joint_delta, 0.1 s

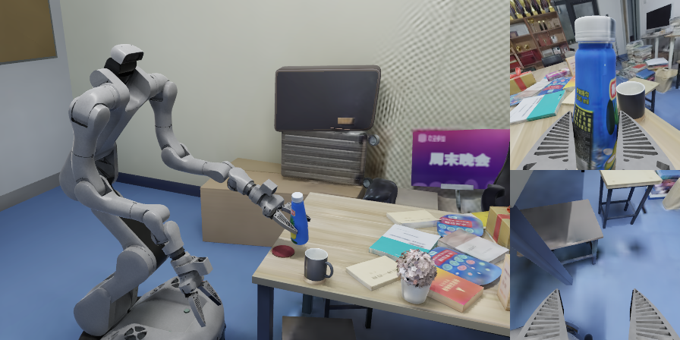R joints -67 -1 1 -102 -1 -55 0, 437 -249 -106, 50 -3 -87, -1 -100 2, 119. L joints 52 2 14 -95 14 22 -8, 682 65 139, 90 -26 -36, -35 -91 -22, 78. Base. Camera 1028 -1460 930, -31 89 -34, 94 33 0

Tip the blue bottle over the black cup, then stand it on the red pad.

R500500500500500500500499 L559474463497437432502461 B500500500
